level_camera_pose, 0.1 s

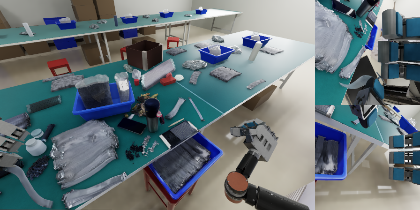R 416 556 445, -27 75 61, -96 -14 -25, 41, tips -100 -62 138, -102 -116 138, -77 -133 134, -50 -149 131. L -405 375 179, 40 91 11, 91 -41 11, 0, tips -98 76 128, -84 90 117, -48 87 89, -24 102 78. Base. Head 0 41. Camera 655, 0 66 75, 100 -1 0
R604639361473575561404486475041t500500500i500500500m500500500r500500500 L399594295540591511591459511000t500500500i500500500m500500500r500500500 B500500500 E500500

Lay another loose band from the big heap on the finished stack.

R604639361473575561404486475043t500499500
